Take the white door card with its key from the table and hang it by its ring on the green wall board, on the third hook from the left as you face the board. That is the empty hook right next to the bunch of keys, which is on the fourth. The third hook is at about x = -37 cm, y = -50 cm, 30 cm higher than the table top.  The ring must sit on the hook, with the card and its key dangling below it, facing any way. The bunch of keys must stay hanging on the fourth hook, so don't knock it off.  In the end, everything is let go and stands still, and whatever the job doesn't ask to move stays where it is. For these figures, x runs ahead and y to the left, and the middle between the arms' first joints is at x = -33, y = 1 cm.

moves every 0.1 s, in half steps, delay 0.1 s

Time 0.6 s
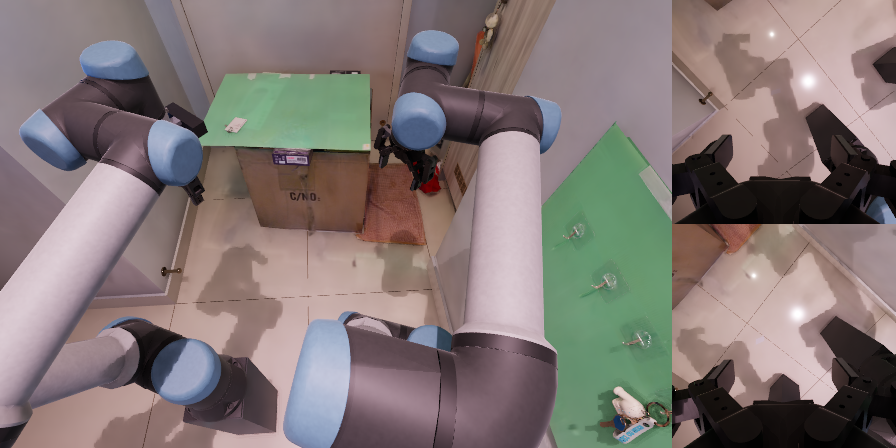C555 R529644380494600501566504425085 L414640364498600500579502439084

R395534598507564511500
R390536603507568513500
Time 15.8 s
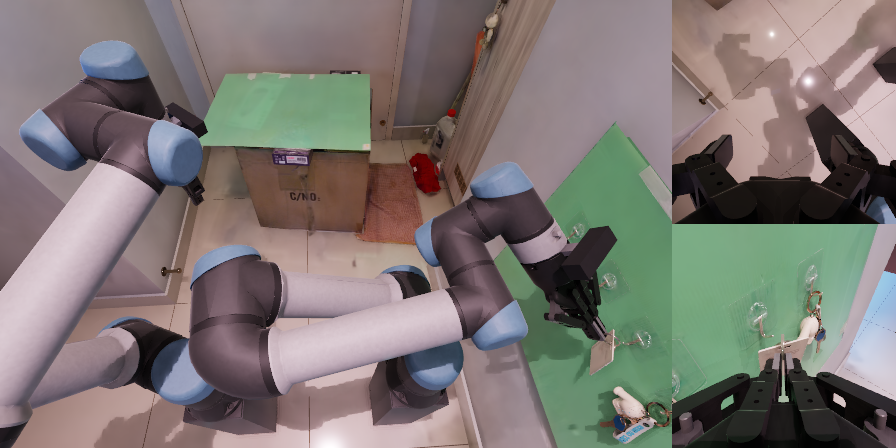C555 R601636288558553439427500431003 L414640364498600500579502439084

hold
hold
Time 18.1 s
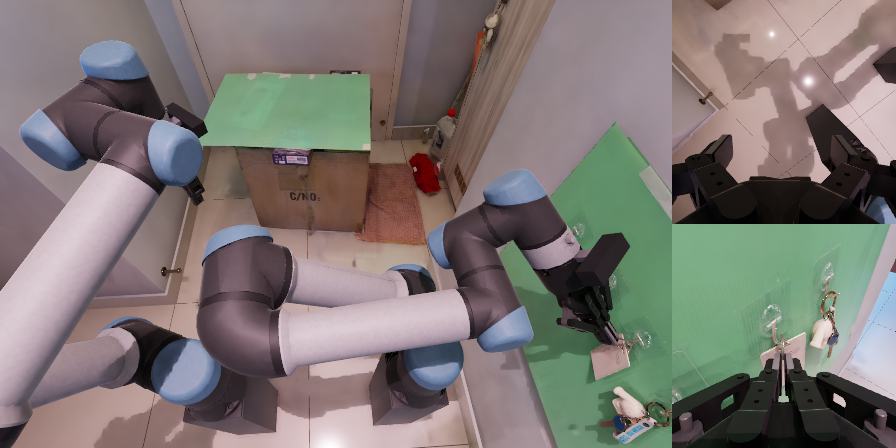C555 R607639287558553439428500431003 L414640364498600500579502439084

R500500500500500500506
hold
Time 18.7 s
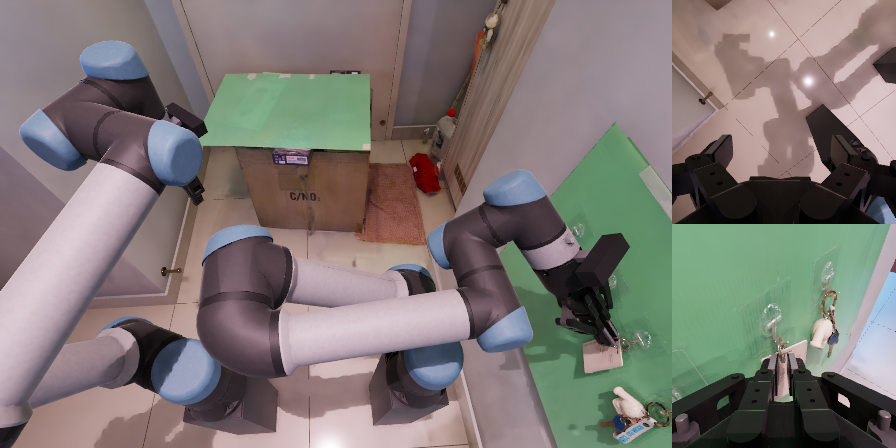C555 R607639287558553439428500431009 L414640364498600500579502439084

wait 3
R498498504
R494498506
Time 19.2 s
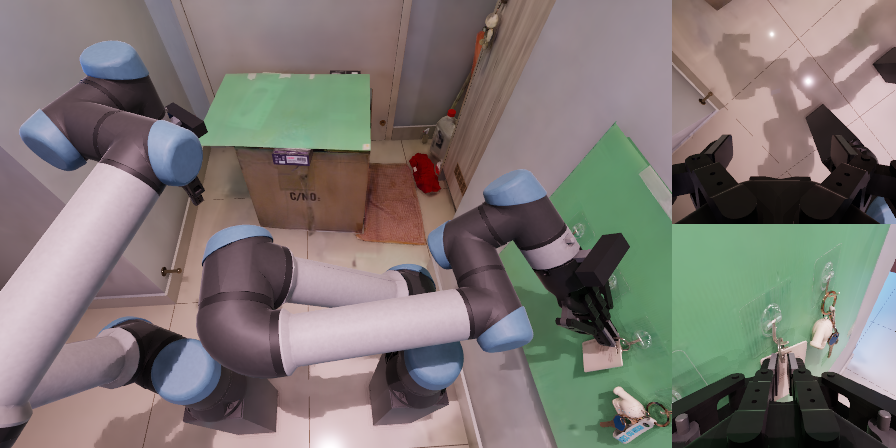C555 R607639288558553439428500431009 L414640364498600500579502439084

R487494515
R481492519
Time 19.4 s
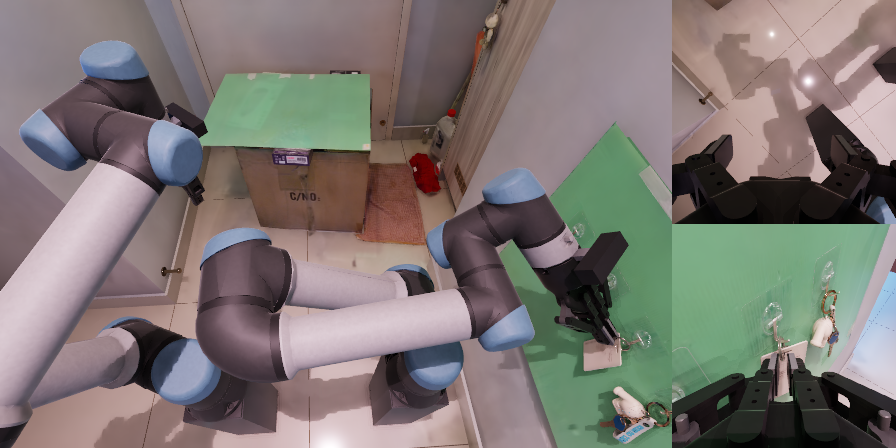C555 R607639288558553439428500431009 L414640364498600500579502439084

R474490532
R471492538
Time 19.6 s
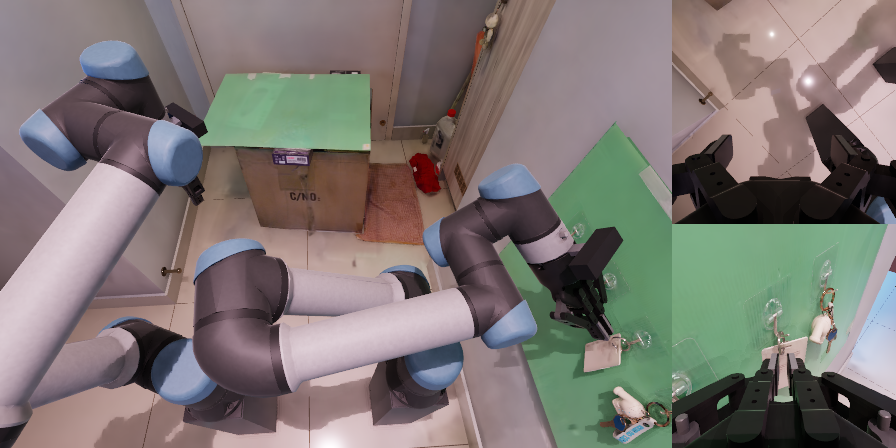C555 R605638290558554439428500431009 L414640364498600500579502439084

R464492551
R458492557
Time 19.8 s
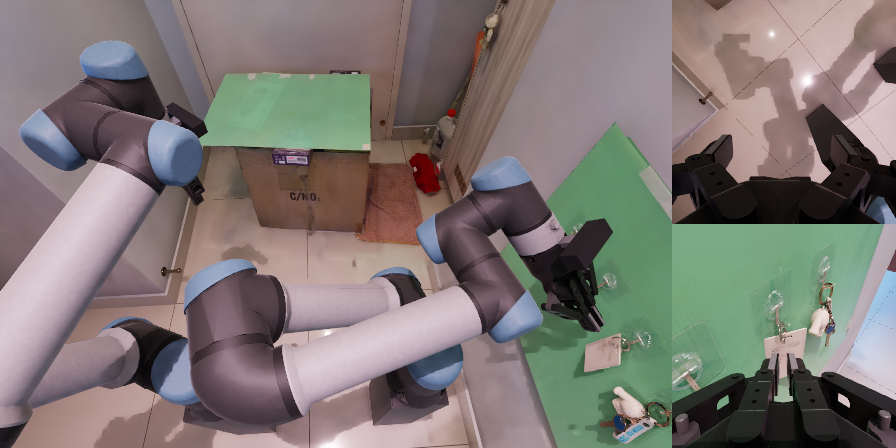C555 R602638294558554439427500431009 L414640364498600500579502439084

R451492570502500500540
R448494576502500500540
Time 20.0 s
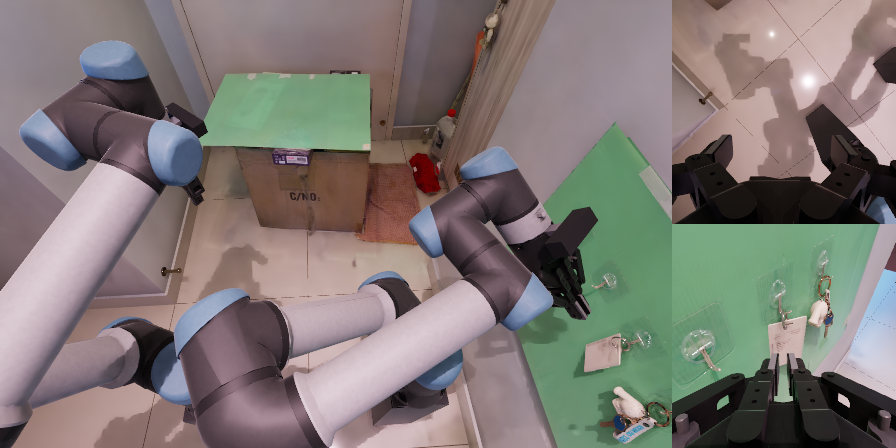C555 R598637299558554439427499431010 L414640364498600500579502439084

R451496572500500500540
R459498561500500498540
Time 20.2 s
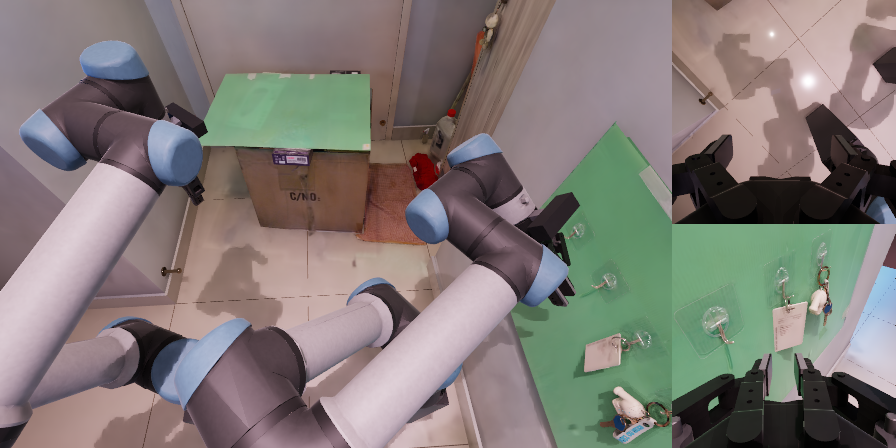C555 R593637306558554439427500431027 L414640364498600500579502439084

R473500542500500498540
R482500529500500498540
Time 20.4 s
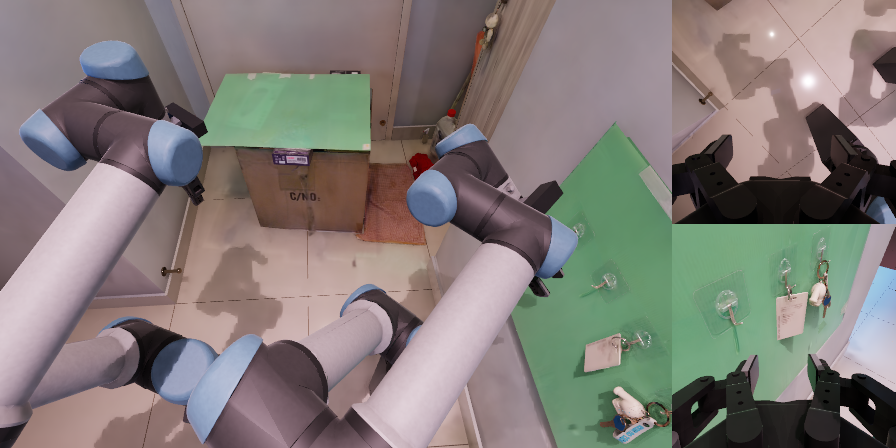C555 R590637311558554439427500431050 L414640364498600500579502439084

R491500513500500500530
R496498506500500500518
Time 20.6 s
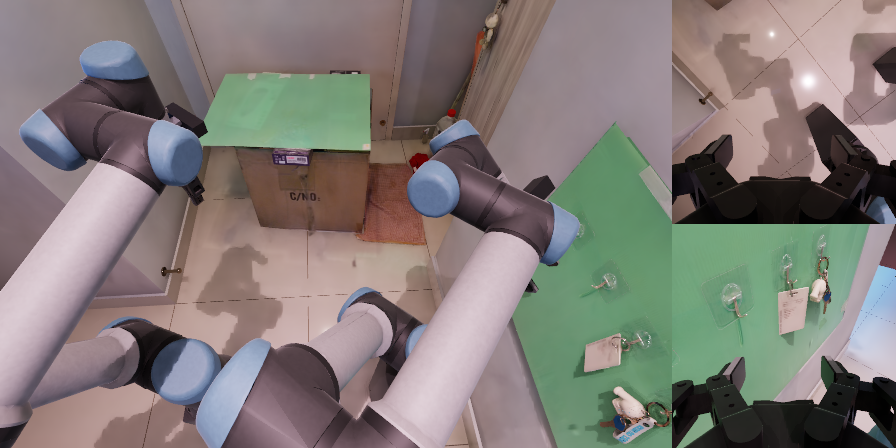C555 R588637313558554439427500431073 L414640364498600500579502439084

R500500500500500500507
hold
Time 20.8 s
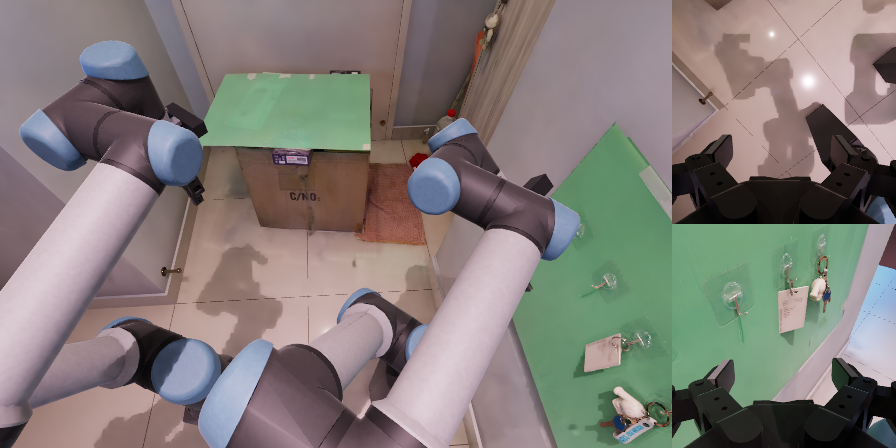C555 R588637314558554439427500431085 L414640364498600500579502439084

hold
hold
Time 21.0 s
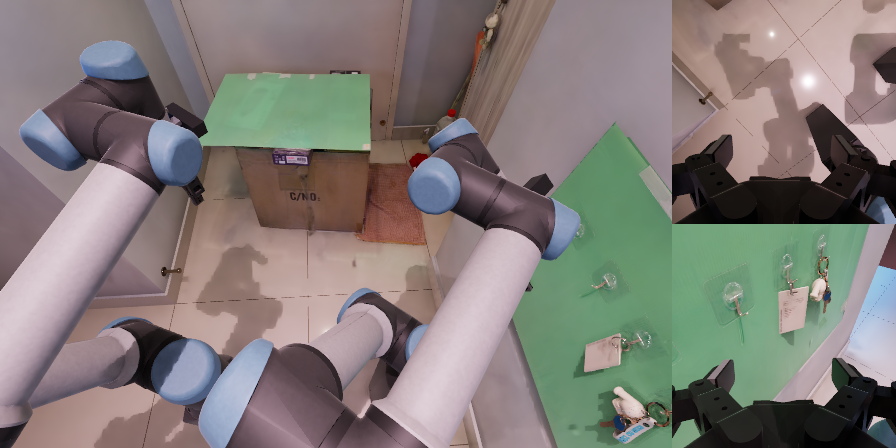C555 R588637314558554439427500431085 L414640364498600500579502439084

hold
hold
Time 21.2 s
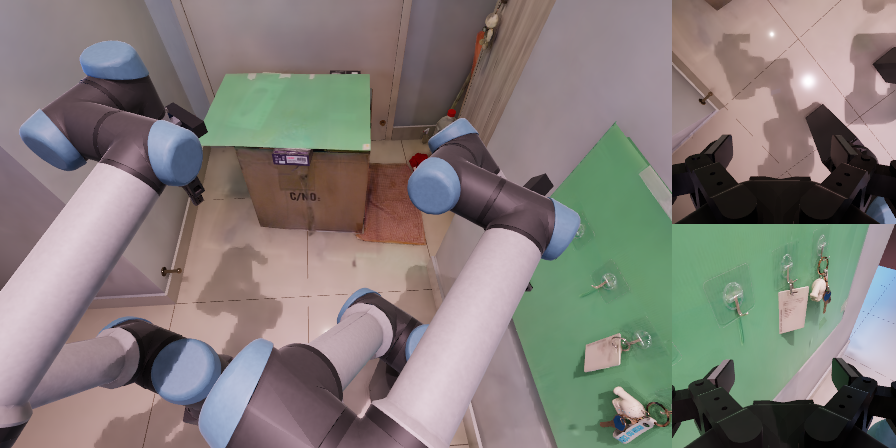C555 R588637314558554439427500431085 L414640364498600500579502439084

hold
hold
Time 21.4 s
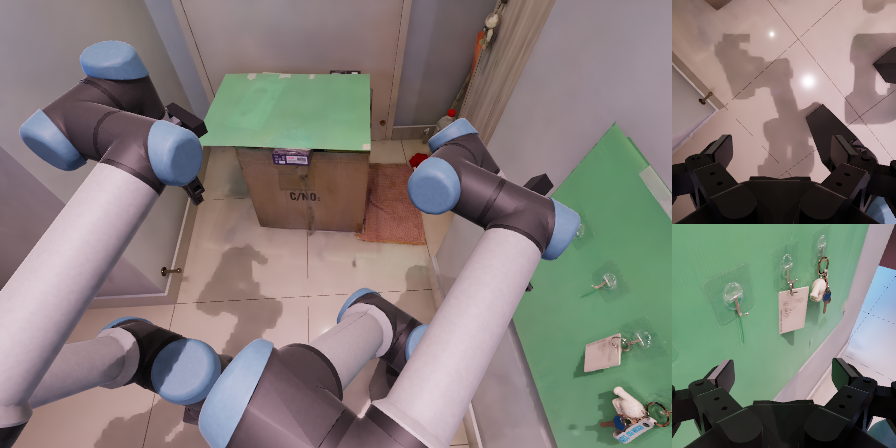C555 R588637314558553439427500431085 L414640364498600500579502439084

hold
hold
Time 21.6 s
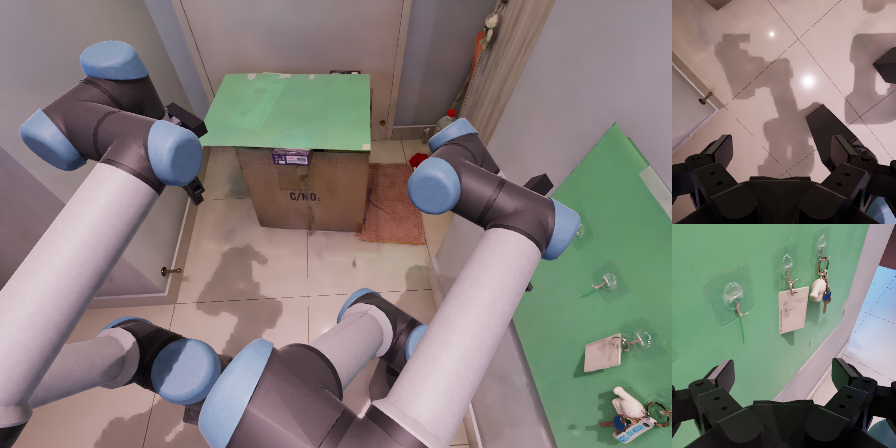C555 R588637314558553439427500431085 L414640364498600500579502439084

hold
hold
